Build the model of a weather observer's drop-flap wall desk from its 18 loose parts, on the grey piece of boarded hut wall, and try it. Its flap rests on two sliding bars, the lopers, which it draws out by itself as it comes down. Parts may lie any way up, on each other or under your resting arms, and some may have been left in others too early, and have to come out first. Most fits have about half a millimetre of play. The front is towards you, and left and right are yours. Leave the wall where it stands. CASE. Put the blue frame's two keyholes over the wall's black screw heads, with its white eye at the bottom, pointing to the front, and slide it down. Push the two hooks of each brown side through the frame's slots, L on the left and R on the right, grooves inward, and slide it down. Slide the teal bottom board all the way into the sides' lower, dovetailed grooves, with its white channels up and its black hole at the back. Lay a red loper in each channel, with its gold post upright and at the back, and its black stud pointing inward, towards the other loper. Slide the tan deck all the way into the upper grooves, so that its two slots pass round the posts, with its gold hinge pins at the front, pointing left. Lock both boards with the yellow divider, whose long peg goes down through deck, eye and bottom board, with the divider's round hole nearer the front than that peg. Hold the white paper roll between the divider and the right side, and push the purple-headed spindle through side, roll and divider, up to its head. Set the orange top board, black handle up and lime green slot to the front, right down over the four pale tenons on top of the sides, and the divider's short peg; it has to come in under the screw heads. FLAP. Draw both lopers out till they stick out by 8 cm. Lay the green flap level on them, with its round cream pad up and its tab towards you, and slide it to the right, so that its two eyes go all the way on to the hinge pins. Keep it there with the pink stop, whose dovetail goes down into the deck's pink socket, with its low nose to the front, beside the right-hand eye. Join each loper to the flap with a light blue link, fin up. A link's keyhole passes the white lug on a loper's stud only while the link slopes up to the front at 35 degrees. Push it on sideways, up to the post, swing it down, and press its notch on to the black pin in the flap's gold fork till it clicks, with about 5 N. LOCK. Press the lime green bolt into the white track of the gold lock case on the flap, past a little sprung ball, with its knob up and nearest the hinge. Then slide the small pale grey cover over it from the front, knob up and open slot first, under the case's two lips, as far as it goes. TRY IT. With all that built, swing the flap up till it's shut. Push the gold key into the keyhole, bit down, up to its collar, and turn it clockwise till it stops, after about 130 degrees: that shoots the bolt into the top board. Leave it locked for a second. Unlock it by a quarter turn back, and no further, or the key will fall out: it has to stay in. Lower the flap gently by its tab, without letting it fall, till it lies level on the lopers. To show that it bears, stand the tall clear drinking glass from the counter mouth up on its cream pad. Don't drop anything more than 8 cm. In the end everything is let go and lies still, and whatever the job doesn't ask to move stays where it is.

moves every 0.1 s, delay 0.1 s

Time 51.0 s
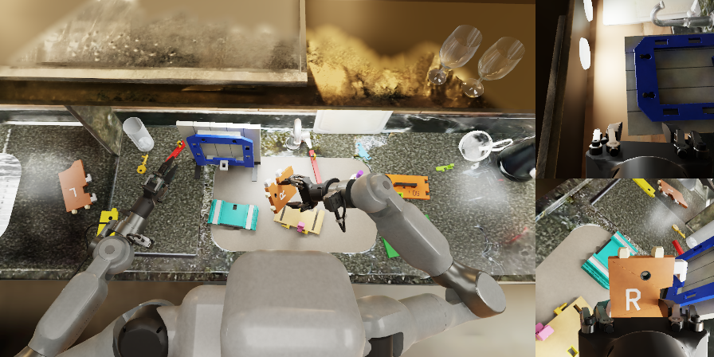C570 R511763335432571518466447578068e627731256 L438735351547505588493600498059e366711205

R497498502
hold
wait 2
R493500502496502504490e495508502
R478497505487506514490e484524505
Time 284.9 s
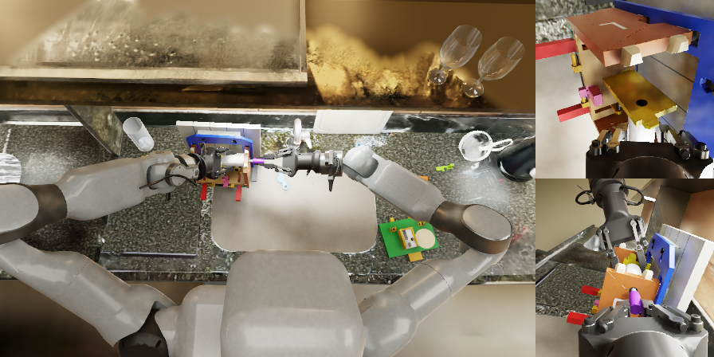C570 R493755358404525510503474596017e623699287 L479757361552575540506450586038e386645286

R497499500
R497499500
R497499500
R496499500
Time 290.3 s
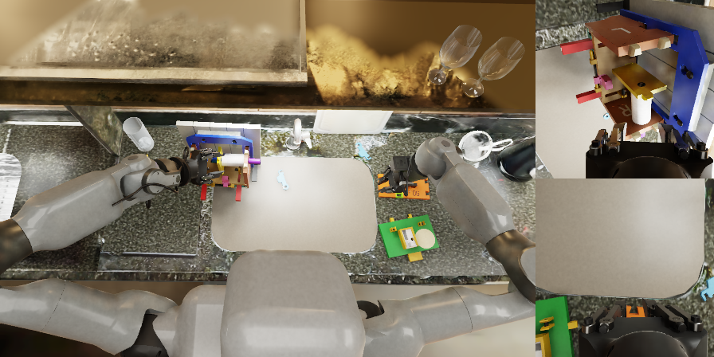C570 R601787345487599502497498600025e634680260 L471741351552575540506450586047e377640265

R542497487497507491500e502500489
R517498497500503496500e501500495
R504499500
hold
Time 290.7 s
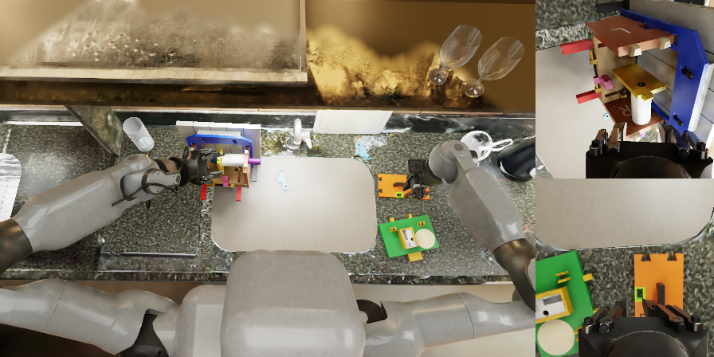C570 R617787341499600499506501600025e635680256 L471741351552575540506450586047e377640265

hold
hold
R501503504500500500493
R501504509500500500493
R502504510499500500495
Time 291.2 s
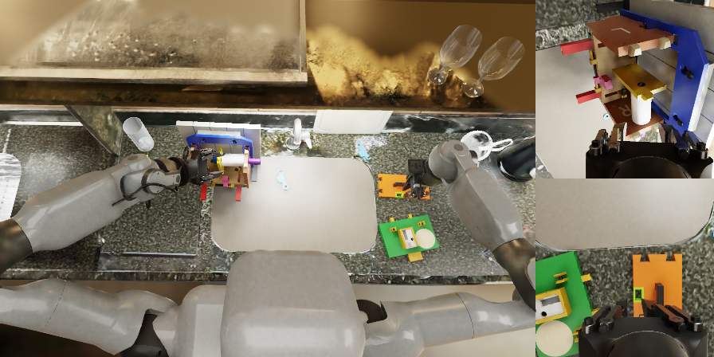C570 R617787341498600499506501600021e635679256 L471741351552575540506450586047e377640265

R502503510
R502503509
R502503508
R501502507
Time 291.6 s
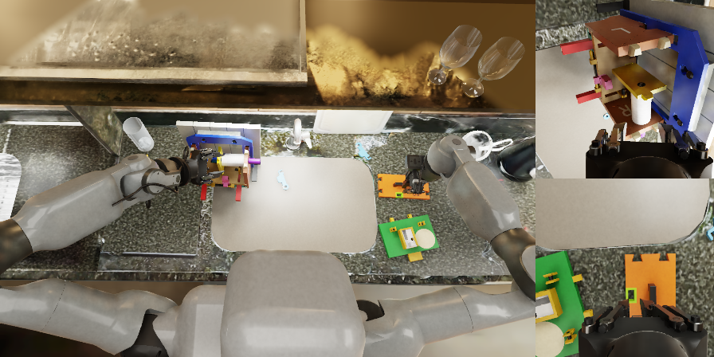C570 R617789345498600499506501600018e633677261 L471741351552575540506450586047e377640265

R501502507
R501501507e496492510
R501501507e496492509
R502501506
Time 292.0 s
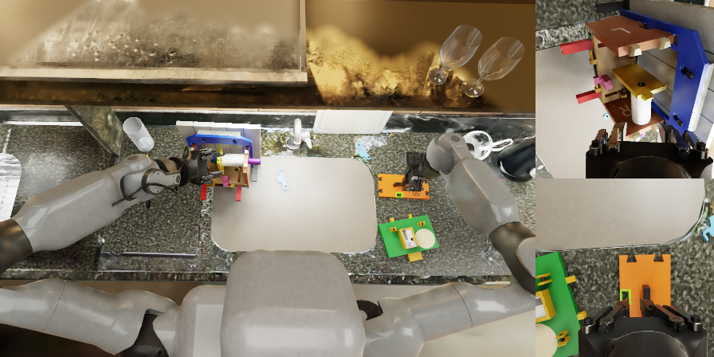C570 R617790347498600499506501600018e632675264 L471741351552575540506450586047e377640265

R501501506
R501501505
R500501506
R500501506
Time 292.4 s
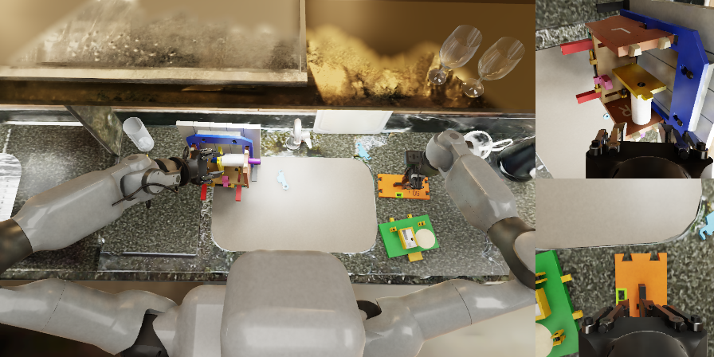C570 R617790349498600498506502600018e631674267 L471741351552575540506450586047e377640265

R500501506
R501501506
R501501506
R500501506
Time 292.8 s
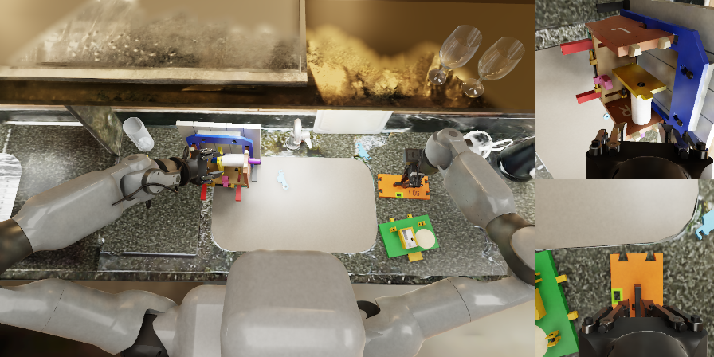C570 R618791350498600498506502600018e630674269 L471741351552575540506450586047e377640265

R500501506
R500500504
R500500502
hold
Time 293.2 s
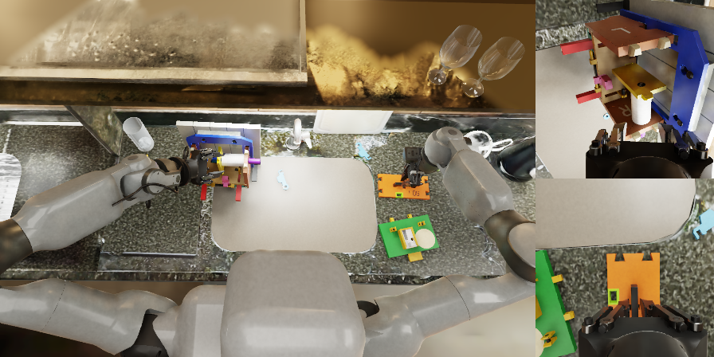C570 R618792352499600499506502600018e630674270 L471741351552575540506450586047e377640265

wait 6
R500503501500500500507
R499506501500500499507
R500509499500500499505
R500510499
R499509498
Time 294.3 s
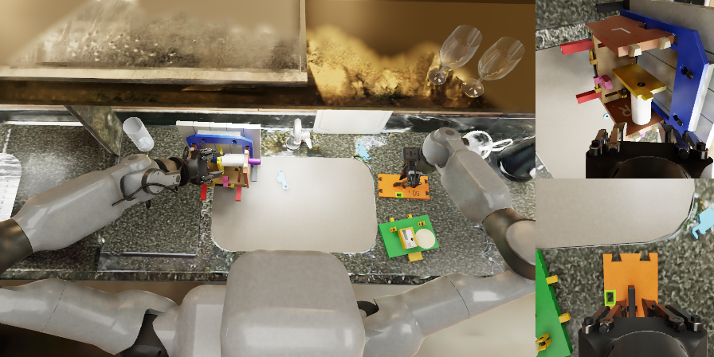C570 R618794353499600499506501600024e629674272 L471741351552575540506450586047e377640265

R499507499
R500505500
R500505499
R500505499
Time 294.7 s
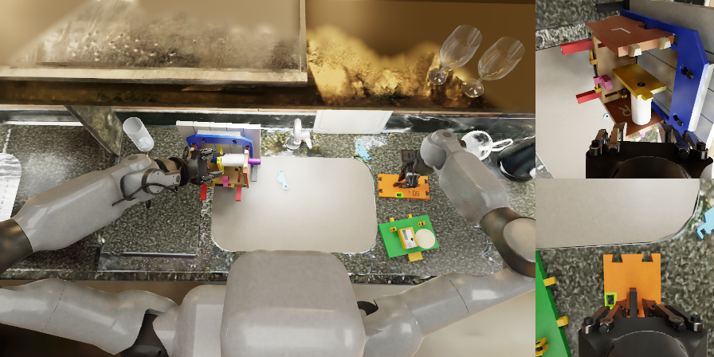C570 R617797352499600499506501600024e629675273 L471741351552575540506450586047e377640265

R500503500
hold
R500500500500500500476
R500500500500500500476
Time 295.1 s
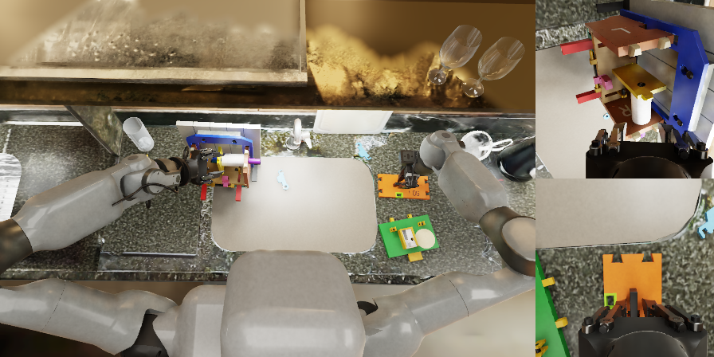C570 R617798352499600499506501600019e629675273 L471741351552575540506450586047e377640265

R500500500500500500486
R500500500500500500491
R500500500500500500491
R500500500500500500491
R500498500
R500495499
R500488499
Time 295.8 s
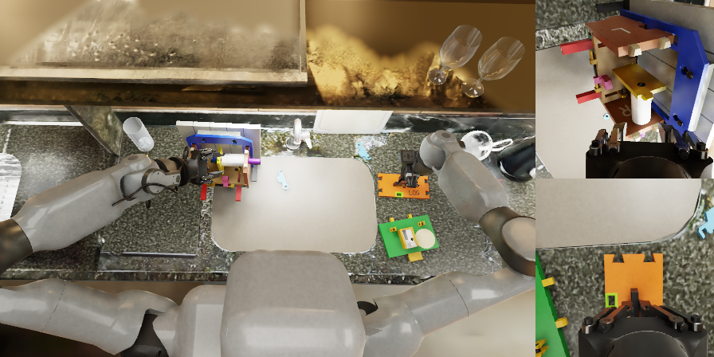C570 R617797352499600499506501600010e629675273 L471741351552575540506450586047e377640265

R500483500
R500486501
R501490500
R501495498
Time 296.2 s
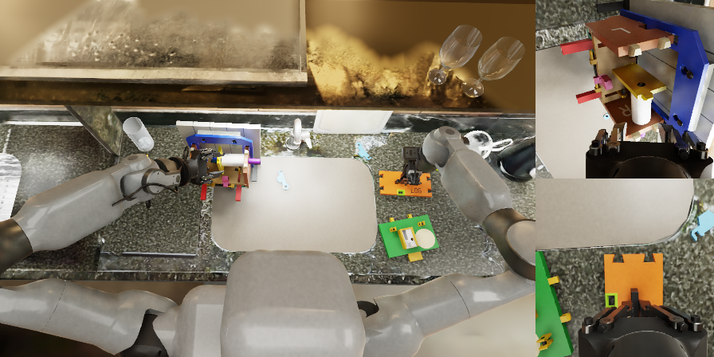C570 R617792353499600499506501600010e629674271 L471741351552575540506450586047e377640265

R501498499
hold
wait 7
R491499499500500502491e500499499
R466497498501500505491e499496499
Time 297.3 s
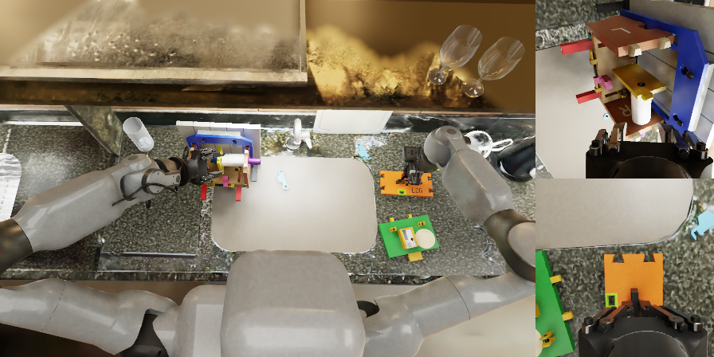C570 R617791352499600499506501600010e629673271 L471741351552575540506450586047e377640265

R435492495502499510491e498492499
R409486486501498514491e497487499
R396481473499498515491e496484499
R391477457496498514491e495482499
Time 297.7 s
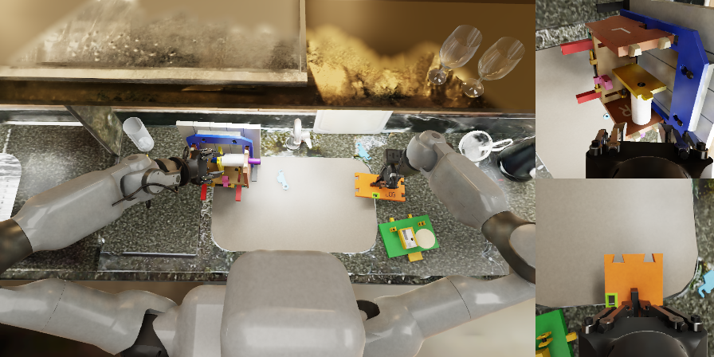C570 R588787347483598500507502600010e629670270 L471741351552575540506450586047e377640265

R396476442493498513491e495481497
R409476431492497511491e495481496
R426478426491497508491e495482494
R444481429491498505491e496485495
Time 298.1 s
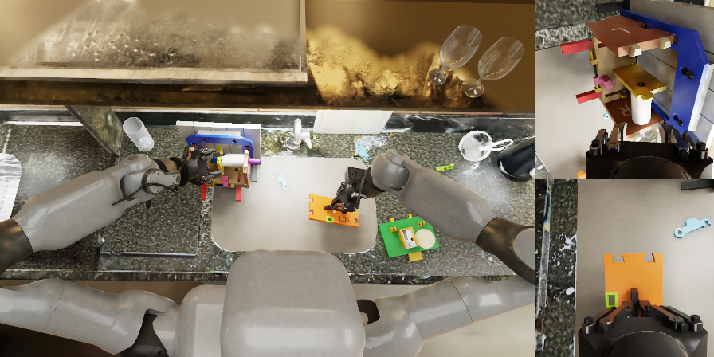C570 R549778322465593489505513599010e627663268 L471741351552575540506450586047e377640265

R462486442492498503491e497488496
R479492464495498501491e497493498
R493497486e498497500
R498499498
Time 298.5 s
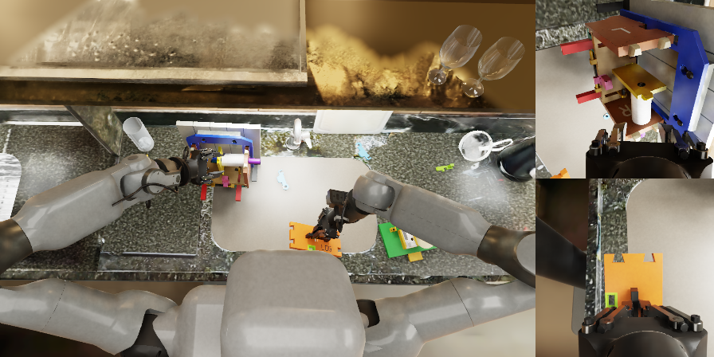C570 R535773302462590479503523597010e626659267 L471741351552575540506450586047e377640265

hold
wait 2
R497499502e499498501
R492496506501500501491e495493505
R484491511503501502491e490486510
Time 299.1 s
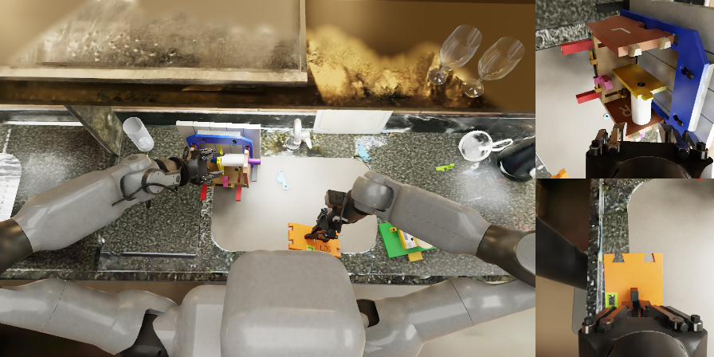C570 R534773302462590479502523597010e625658267 L471741351552575540506450586047e377640265

R476487517504501503491e483479514
R468484520505500504491e476473520
R461483523505501504491e470469523
R456482524505502503491e464467525
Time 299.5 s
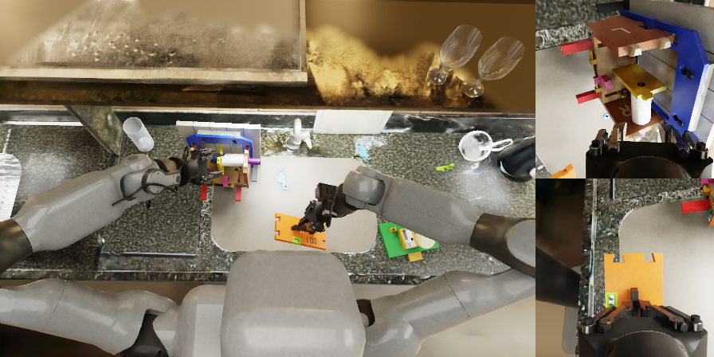C570 R522767309455588485504518598010e618650273 L471741351552575540506450586047e377640265

R451482524506503504491e459467525
R447484522506504504491e454467524
R447486519505505503491e450469523
R446489518505505503491e447472521
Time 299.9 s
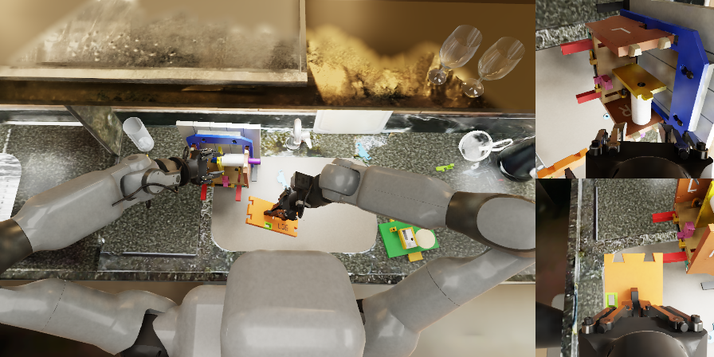C570 R501759319448585495510512599010e602637282 L471741351552575540506450586047e377640265

R448493515504506502491e447476519
R453497512504506501491e448481516
R458499509504506501491e452484512
R465502506503506500491e456488509
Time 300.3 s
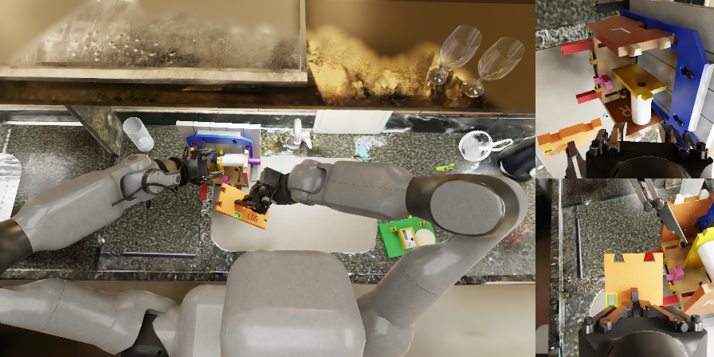C570 R480755325444583506521507598010e582628289 L471741351552575540506450586047e377640265

R472503504502505500491e463491507
R480503503502503500491e472495505
R488503502e483497503
R494501501e492499502
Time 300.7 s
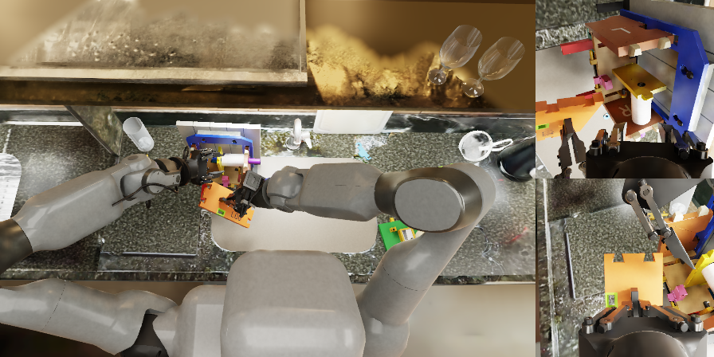C570 R470756327444582512528504596010e569625291 L471741351552575540506450586047e377640265

R498500502
R499499502
R499499502
R499499502
R499499502
hold
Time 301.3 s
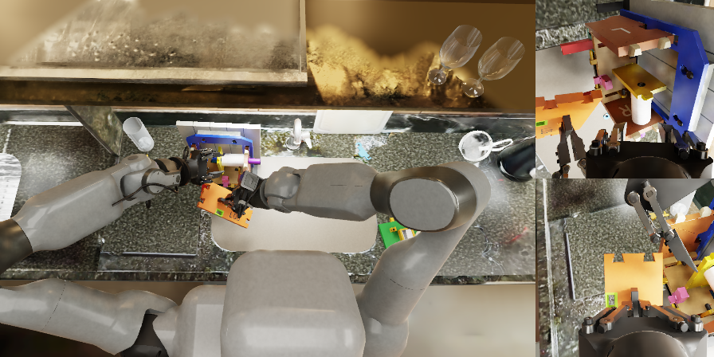C570 R469757327445582512528504596010e568625292 L471741351552575540506450586047e377640265

hold
R499505500500501500491
R499510500
R500512498e512517516
R501511498e517520517
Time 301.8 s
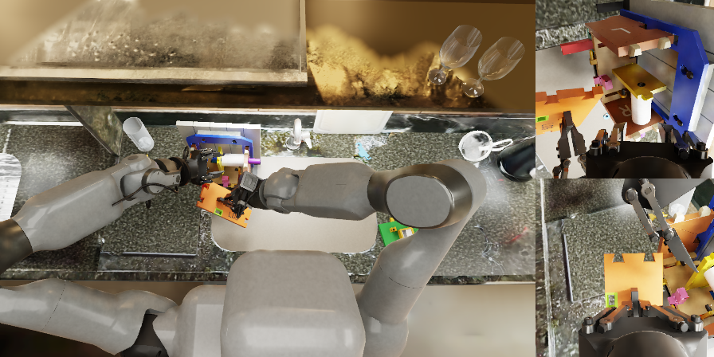C570 R469759327445582514528503596010e567626293 L471741351552575540506450586047e377640265

R498508498
R499508498499501501491
R500506499e510513509
R501506499e512514510
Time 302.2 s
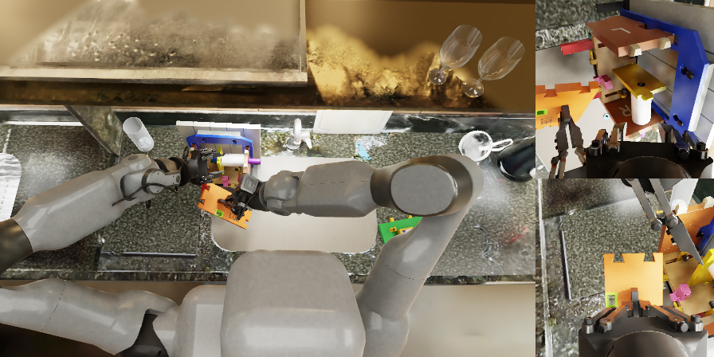C570 R469762327445582514529504596010e571632298 L471741351552575540506450586047e377640265

R499505498
R500505498
R500505499
R500505499e509512507
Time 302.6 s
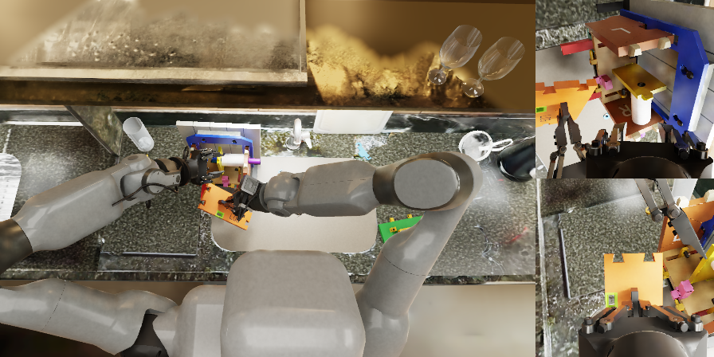C570 R469764327444582513529504596010e574636301 L471741351552575540506450586047e377640265

R501506499e511514508
R499504499
R499504500
R500504500
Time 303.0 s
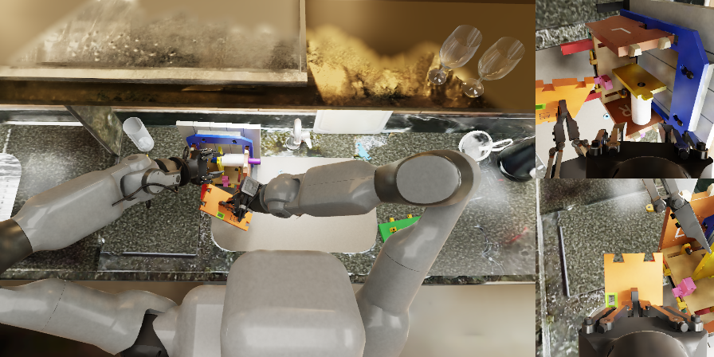C570 R469766327444582513529504596010e576639304 L471741351552575540506450586047e377640265

R500504500e506510505
R500505500e507511506
R500505500
R500504500
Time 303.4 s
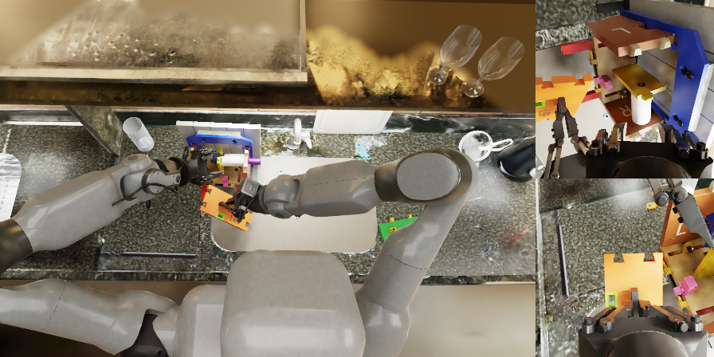C570 R469768327444582513529505596010e577642305 L471741351552575540506450586047e377640265

R500502501
hold
hold
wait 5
L499500500499499499500e500500499
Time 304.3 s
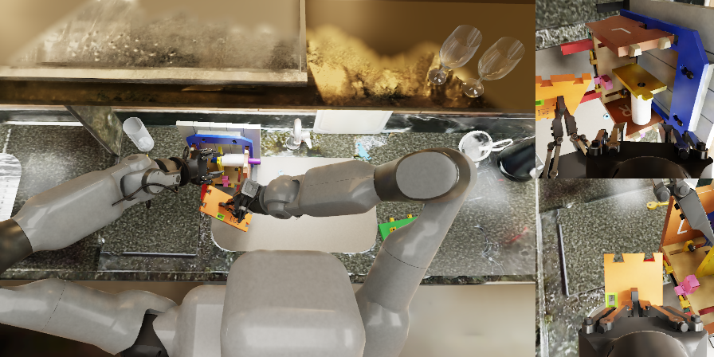C570 R469769327444582513529505596010e577643306 L471741351552575540506450586047e377640265

L495499500498496497500e499499495
L490498500496491495500e497499490
L486497500494487492500e495500485
L482497499493484490500e494500481
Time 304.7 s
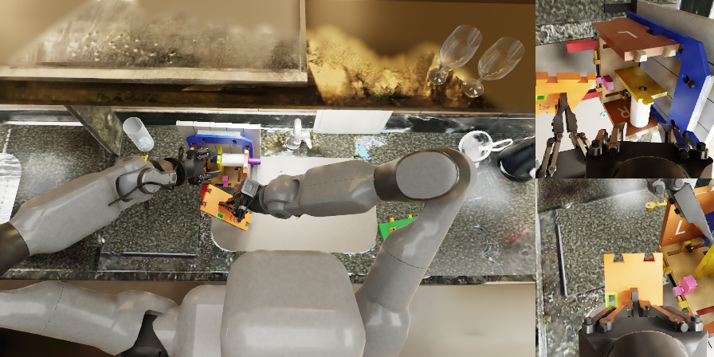C570 R469769327444582513529504595010e577643306 L468740351552574542495454589047e377640262

L478497500492480487500e493501478
L476498500491477485500e492503475
L472499500490475484500e492504474
L470500499489474482500e492506472
